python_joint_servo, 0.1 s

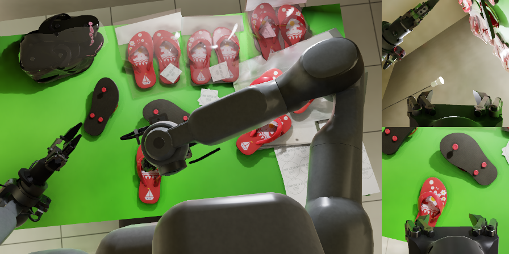R joints 15 74 -79 115 159 3 72, 233 52 105, -2 6 -100, 22 -97 -6, 82. L joints 65 -28 27 -73 65 16 -82, 329 264 161, 61 -75 26, 53 14 -84, 81. Camera 114 0 1339, 16 -2 -99, -10 -100 0
right.servo_j([0.267, 1.283, -1.387, 1.999, 2.771, 0.046, 1.255])
right.gripper.move(0.082)
left.servo_j([1.128, -0.480, 0.466, -1.275, 1.132, 0.278, -1.432])
left.gripper.move(0.081)

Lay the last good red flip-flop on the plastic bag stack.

right.servo_j([0.209, 1.341, -1.327, 1.905, 2.878, 0.120, 1.291])
left.gripper.move(0.082)
